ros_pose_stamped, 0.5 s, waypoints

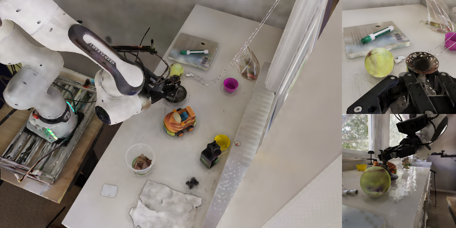R 453 203 84, 41 84 -35, 91 -42 3, 25. Camera 679 -485 1009, -18 50 -85, 94 33 0
pose: {position: {x: 0.4526, y: 0.2033, z: 0.0837}, orientation: {x: -0.689, y: -0.449, z: -0.487, w: 0.295}}
gripper: {position: 0.0245}

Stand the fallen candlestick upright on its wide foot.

pose: {position: {x: 0.4485, y: 0.1975, z: 0.0659}, orientation: {x: -0.701, y: -0.413, z: -0.501, w: 0.297}}
gripper: {position: 0.0638}
